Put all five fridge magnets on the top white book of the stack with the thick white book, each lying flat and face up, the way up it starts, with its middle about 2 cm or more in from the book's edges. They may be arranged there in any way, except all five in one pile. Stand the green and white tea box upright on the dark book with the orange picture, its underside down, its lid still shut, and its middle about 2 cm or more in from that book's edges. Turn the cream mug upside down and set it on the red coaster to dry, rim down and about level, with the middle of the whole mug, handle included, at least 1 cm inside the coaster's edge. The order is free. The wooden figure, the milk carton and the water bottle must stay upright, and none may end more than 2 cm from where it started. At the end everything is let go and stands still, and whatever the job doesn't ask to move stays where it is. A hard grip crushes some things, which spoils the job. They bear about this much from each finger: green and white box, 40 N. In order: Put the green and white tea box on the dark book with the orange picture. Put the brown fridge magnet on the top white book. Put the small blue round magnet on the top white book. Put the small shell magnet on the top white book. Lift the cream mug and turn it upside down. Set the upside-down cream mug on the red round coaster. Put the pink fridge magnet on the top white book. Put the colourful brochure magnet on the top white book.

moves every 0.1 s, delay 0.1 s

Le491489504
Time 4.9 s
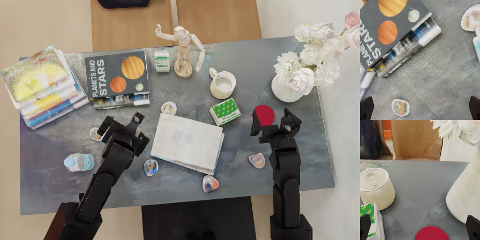C581 R567709288491537593600499510099e589718173 L451710275495582557582536456099e405690187

Le483477509
L498499499e478469512
L496497500e479467513
L500497499e482468515
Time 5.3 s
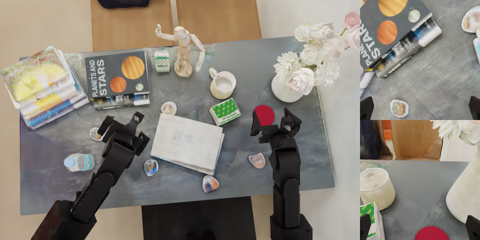C581 R567709288491537593600499510099e589718173 L451710276495582557583535457099e401683191

L501498499e484467515
Le484463517
L496499499e484459518
L495500499e485457519
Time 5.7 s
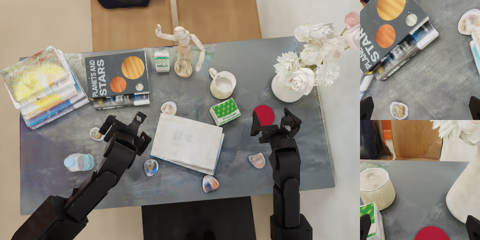C581 R567709288491537593600499510099e589718173 L452709276496582557582535455099e396672197

L495501498e488456520
L495502498e491456521
L493502498e493455521
L493502498e495465516
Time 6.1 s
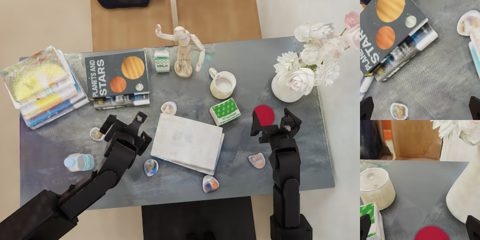C581 R567709288491537593600499510099e589718173 L453709276497582557582535454099e393661202

L493501498
L494502498
L495501500
L497499501
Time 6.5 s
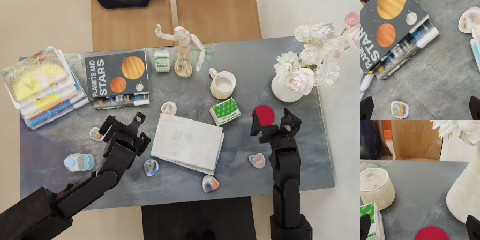C581 R567709288491537593600499510099e589718173 L452710275496582557582536455099e392656205

hold
hold
hold
hold
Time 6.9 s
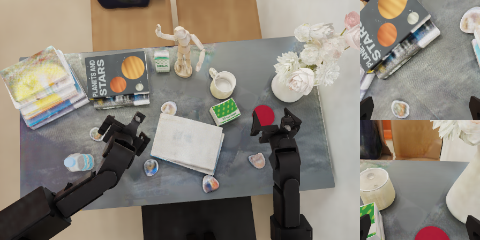C581 R567709288491537593600499510099e589718173 L452710276495582557582536455099e392654206

hold
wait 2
R505495495 L512501502498503499500
R511490489 L525502504497506498500
R515483485 L535501508497507498500
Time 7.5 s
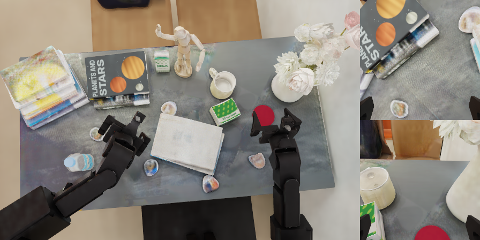C581 R567707287490537592599501510099e590718172 L453709276497583556581534453099e393654208

R521483482 L544503509496508497500
R520482482 L542503510496507498500
R513487488 L524503508497504499500
R512488490 L526503508497505499492
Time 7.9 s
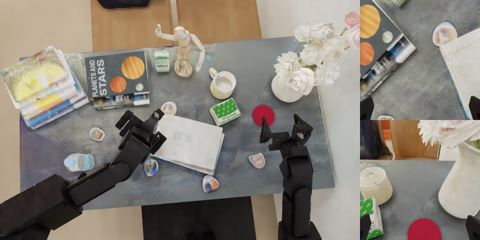C581 R574702281491537593600500510099e594717167 L468710278506586551577529443099e399656216

R512488488 L531504508496506499492
R516486485 L543502511496508498500
R512488489 L532502508497505498500
R509490492 L527503509496505499500
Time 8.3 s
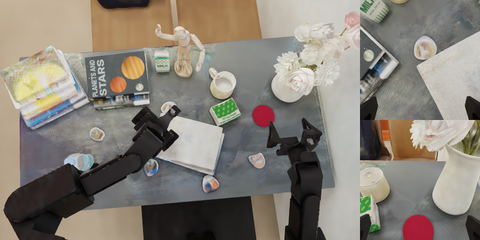C581 R578699278491537593600500510099e597715165 L480710280512588546572524435091e406658223

R507492493 L532504508494507499500
R509492491 L541501513496508499500
R507494493 L531501509497505499500
R504496496 L527503508496504500500
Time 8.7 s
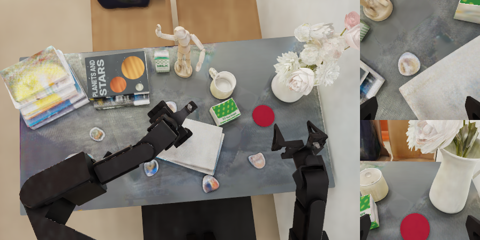C581 R580697275491537593600500510099e599715163 L492710282518590539566519427091e414658230

R502498498 L532503508495507500500
R501498498 L542501511495508499500
R501498498 L531500509496505499500e526493520
R502498498 L527502510496504500500e525492519
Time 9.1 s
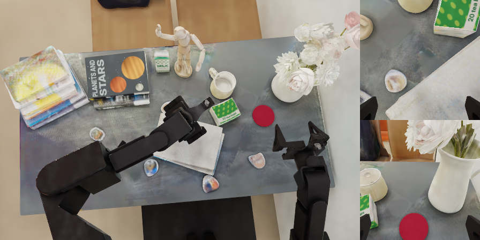C581 R580697275491536593600500510099e600714163 L505711283523593530559511420091e423658237

R502499499 L531502510496506501500
L541502511495506500500
L532502506497505500500
L528503509497503501500
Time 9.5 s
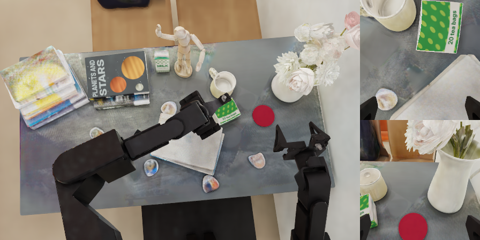C581 R580696275491536593600500510099e600714162 L517711286525594523551507414091e433656243

L531505509496504501500
L535504510496504501500
L527502505497503500500e528492512
L517507507498502501500e521493508
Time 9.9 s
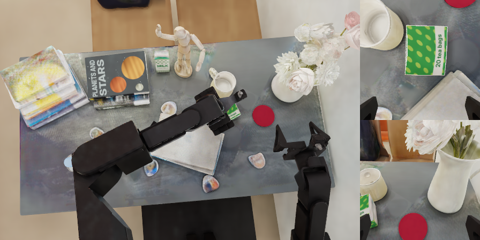C581 R580696275491536593600500510099e600714162 L527712287526595515546502411091e443655248

L513509508499502502500
L516510506498501500500
L515507501
L509510501
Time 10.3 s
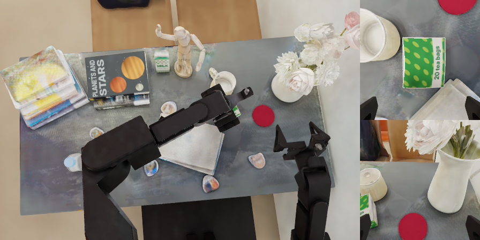C581 R580696275491536593600500510099e600714162 L530714290525596514544501410091e448653250

L507511500
L507512499
L508513498
L508515497
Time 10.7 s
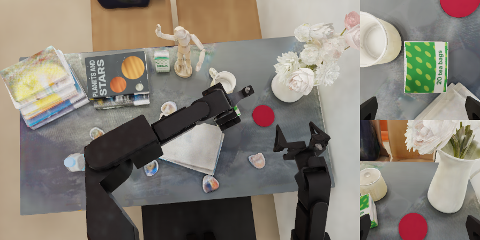C581 R580696275491536593600500510099e600714162 L531716291526596514545501411091e449654250

L507515497
L507511496
L506508497
L506506497
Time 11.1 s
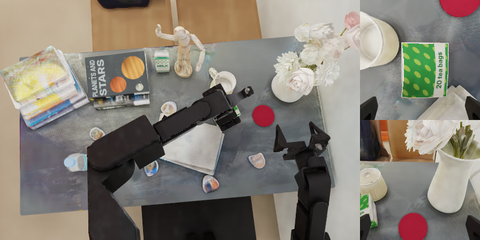C581 R580696275491536593600500510099e600714162 L531718291526596513545500411091e450655250

L506506497
L506506497
L506506497
L504505497
L501503499
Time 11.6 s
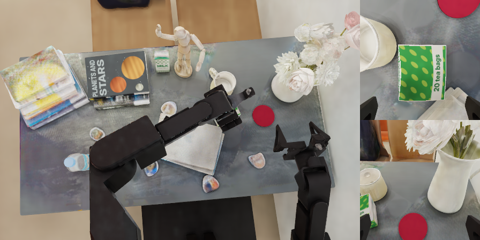C581 R580696275491536593600500510099e600714162 L533719290526596512544500410091e451655250

hold
hold
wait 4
L501503500
L501506501
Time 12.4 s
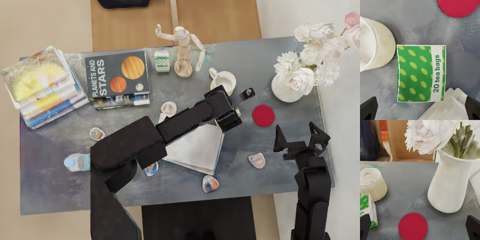C581 R580696275491536593600500510099e600714162 L533720290526596513544500410091e452656250

L501508501499501500500
L500508501
L500508502
L501508501
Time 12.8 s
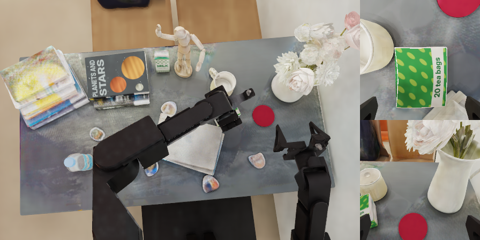C581 R580696275491536593600500510099e600714162 L533723291526596512543499410091e453657250

L501508500500501501500
L500507501
L500506502
L500507502
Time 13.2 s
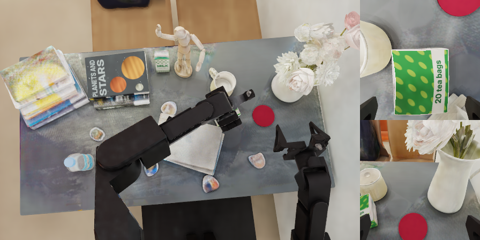C581 R580696275491536593600500510099e600714162 L534725291526596512542500409091e455658250

L501508501
L502508500
L502508500
L501508501
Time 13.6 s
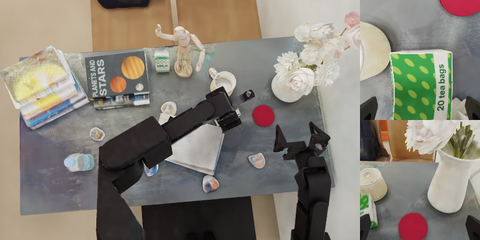C581 R580696275491536593600500510099e600714162 L535728291526596512542500409091e456659250

L501508501
L501508501
L501508501
L501508501
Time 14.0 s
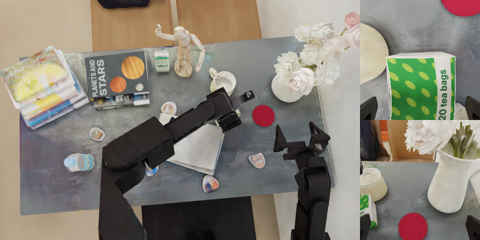C581 R580696275491536593600500510099e600714162 L535731291526596512542500409091e458660249

L500507501
L500507501
L501507502
L502508501
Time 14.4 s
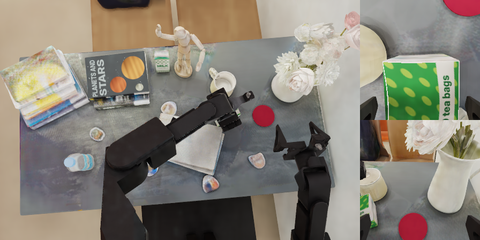C581 R580696275491536593600500510099e600714162 L536734292526596512542500409091e460661249

L502508501
L501508501
L500508502
L500505501
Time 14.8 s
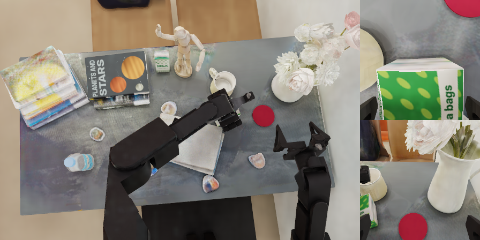C581 R580696275491536593600500510099e600714162 L537737292526596512542500409091e462662249

L499502501500500500495
L499500501500500500495
L499500501500499500492
L499500501500499500492
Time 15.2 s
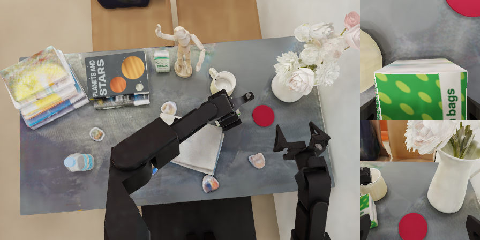C581 R580696275491536593600500510099e600714162 L537737292526596511542499409083e462663249

L500500500500500500492
L500500500500500500492
L499500500500500500492
L499500500500500500492
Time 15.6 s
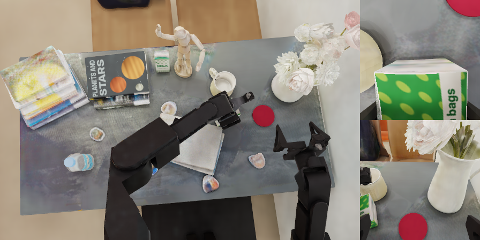C581 R580696275491536593600500510099e600714162 L537737292526596511542499409070e462663249

L499500500500500500492
L500500500500500500495
L500500500500500500495
L500500500500500500506
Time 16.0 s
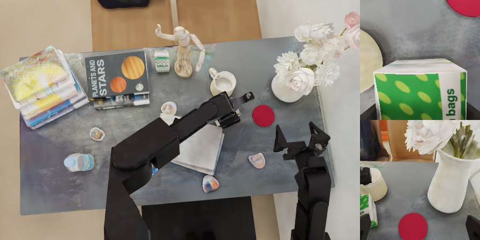C581 R580696275491536593600500510099e600714162 L537737292526596511542499409069e462662249

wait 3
L500487500
L500474500
L504455503502502497500
L505440509504502495500
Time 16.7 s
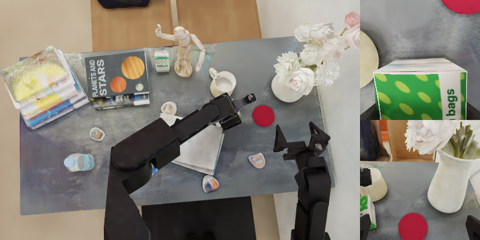C581 R580696275491536593600500510099e600714162 L538732290524596510540499408069e460660249

L495443513506501494500
L490453509505501493500
L476469505503499494500
L467474505502498495500
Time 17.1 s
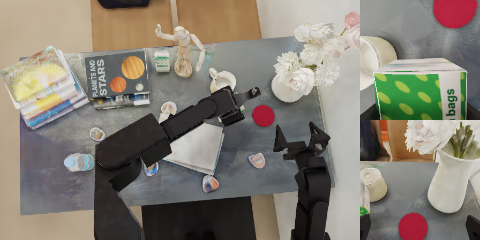C581 R580696275491536593600500510099e600714162 L534717292530594515539502408069e452655250

L468477505502498496500
L468480506502497497500
L468482504502497497500
L463484504502497497500
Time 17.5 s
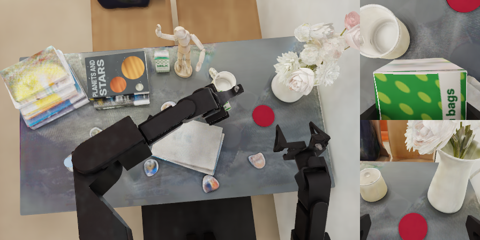C581 R580696275491536593600500510099e600714162 L521714293531593517543502410069e439653247

L472486505501497497500
L473487505501496498500
L471487505501496498500
L463488506501496498500
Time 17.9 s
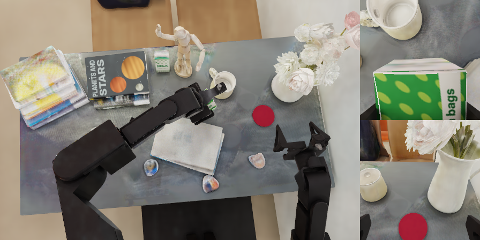C581 R580696275491536593600500510099e600714162 L510713293531593519546502411069e430652243

L469490507501496498500
L471490507501496498500
L471490506500496497500
L462491509500494498500
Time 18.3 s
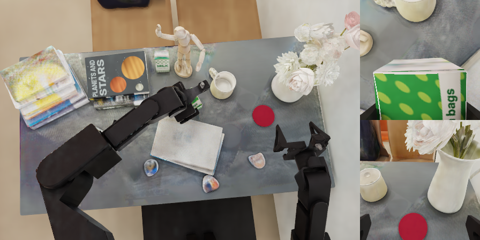C581 R580696275491536593600500510099e600714162 L498713295531593519550501413069e422651239

L468492509501495499500
L471493510500495499500
L468493512500494499500
L457494517501492499500
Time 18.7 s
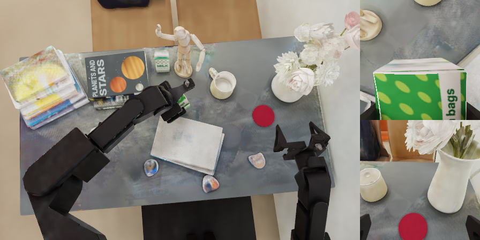C581 R580696275491536593600500510099e600714162 L487713296530593519553500415069e417650236

L464493515501493499500
L467493516500493500500
L468493517500494499500
L459493521501491500500
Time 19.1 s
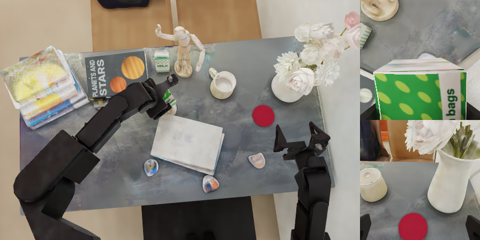C581 R580696275491536593600500510099e600714162 L476715299528594519557499418069e413648233

L464491519501492500500
L467491519501493500500
L468492522501493499500
L461494525501491500500
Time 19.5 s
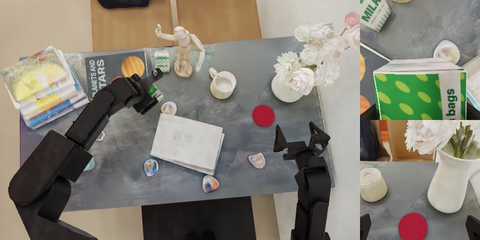C581 R580696275491536593600500510099e600714162 L464717304525595520563499422069e412647232

L469492521501492500500
L472493521501493500500
L471495524501493500500
L464498528500491500500
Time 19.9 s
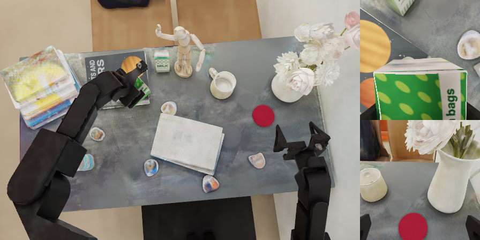C581 R580696275491536593600500510099e600714162 L451719309522595521569500428069e412647233

L477496522501494500500
L481497521501493500500
L482499519501495500500
L481500520501494501500
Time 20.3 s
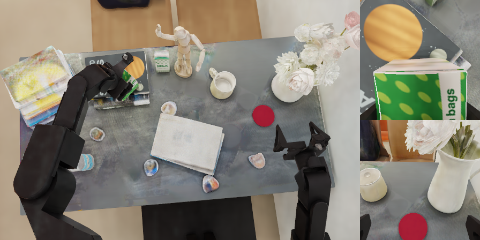C581 R580696275491536593600500510099e600714162 L443722315521596521574499433069e416646236

L483498517500495501500
L485497515501496501500
L490494513502497501500
L492496509
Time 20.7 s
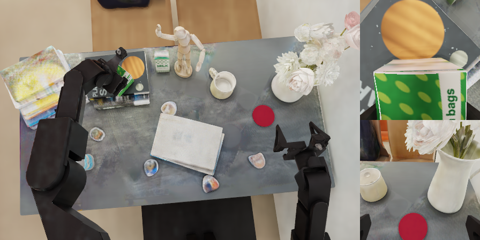C581 R580696275491536593600500510099e600714162 L438724319519596521577498436069e422647240

L494497509501498501500
L495498509
L496498508
L496499508
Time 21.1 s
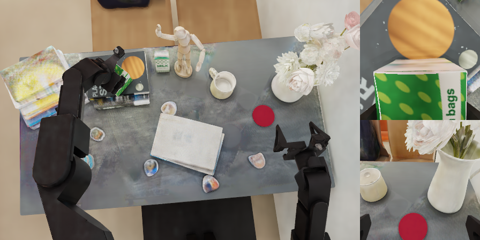C581 R580696275491536593600500510099e600714162 L437725320519596521578499437069e425647242

L495502507501498501500
L496501505
L497500502
L497500501
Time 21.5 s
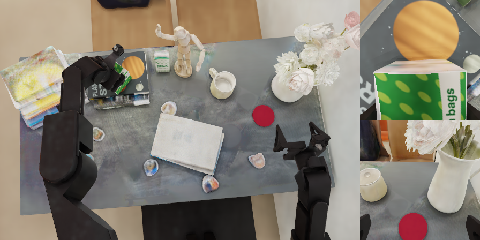C581 R580696275491536593600500510099e600714162 L436725322519596522578499437070e428647244

L497500501
L497500501
L497500501
L498500500
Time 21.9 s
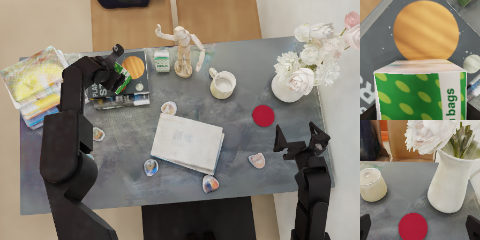C581 R580696275491536593600500510099e600714162 L436725322519596522578499437070e428647244

L497500500500499501531
L498500500500500501531
L499500500500501500521
hold
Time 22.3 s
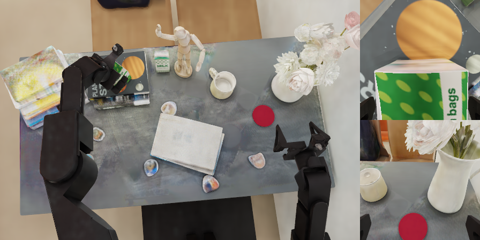C581 R580696275491536593600500510099e600714162 L436726322518596522578499437099e428647244

hold
L501499501
L502499501
L502499501
L502499501
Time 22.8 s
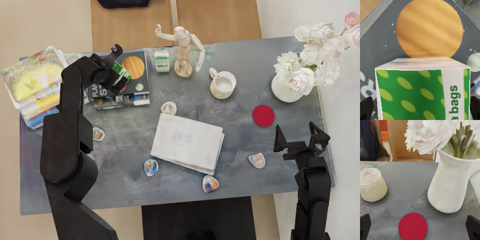C581 R580696275491536593600500510099e600714162 L436726322518596522578500438099e428647244

hold
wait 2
L497488498
L495477495
L494462494
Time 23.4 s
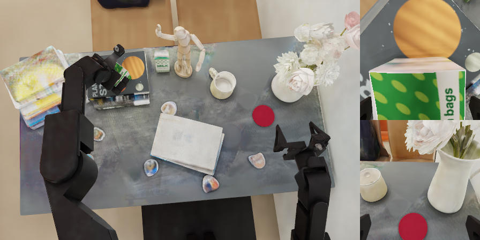C581 R580696275491536593600500510099e600714162 L436724320516597520578500437099e425645242

L491450495502500498500
L498455496503501498495
L503467494503502498495
L502485480501502498495
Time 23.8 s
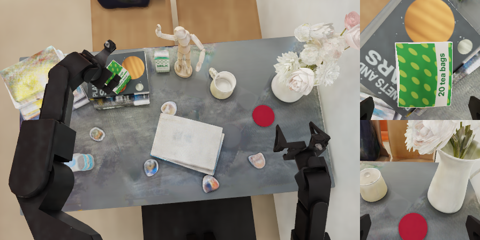C581 R580696275491536593600500510099e600714162 L433710318515597521578502437095e413640235

L497493471500502499500
L493502463498504500500
L496512461497504501500
L497514461497504502500
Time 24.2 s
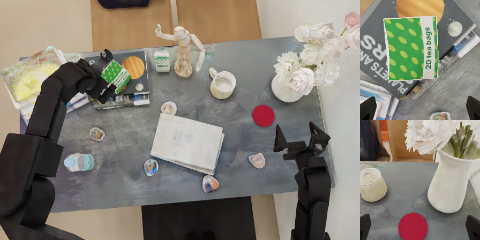C581 R580696275491536593600500510099e600714162 L430710307514597520576502436093e404640227

L495514462496504502500
L488516462495503503500
L486518462495503504500
L490512474497502503500
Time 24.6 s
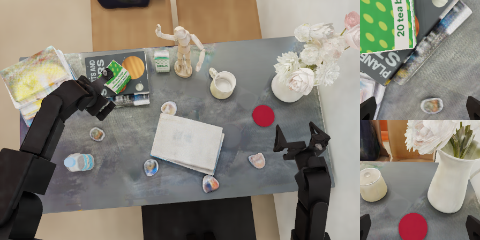C581 R580696275491536593600500510099e600714162 L427715294511598515573502432093e398641219

L490512475497502501500
L487515471496502502500
L479520463494501503500
L485515474496501502500
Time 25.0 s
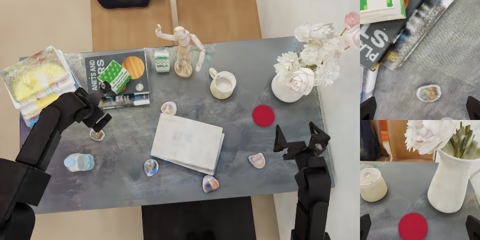C581 R580696275491536593600500510099e600714162 L422720285508599510572501431093e394641214

L488514478497501502500
L489515477497501501500
L484519471496501502500
L486513478497500502500
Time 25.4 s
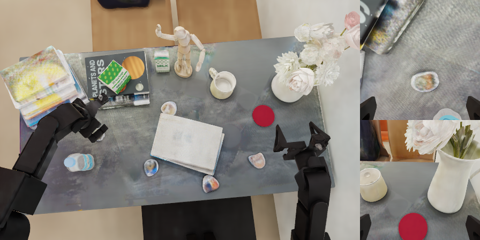C581 R580696275491536593600500510099e600714162 L418725277505600507571501429093e392642210

L493511486
L496513490499500500500
L494516488497500501500
L493513489
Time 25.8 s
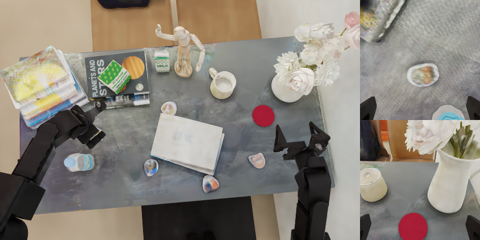C581 R580696275491536593600500510099e600714162 L417729274505600505570500428093e391643208

L495510494
L496510496
L496512496
L495512496
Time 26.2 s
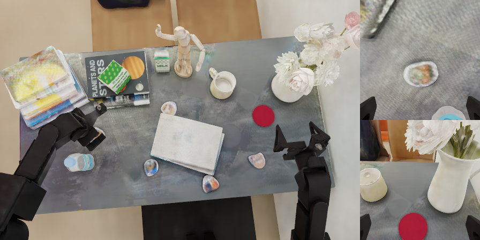C581 R580696275491536593600500510099e600714162 L416732273505600505570501429093e391644208

L497512497
L500510498
L501507498
L500505497
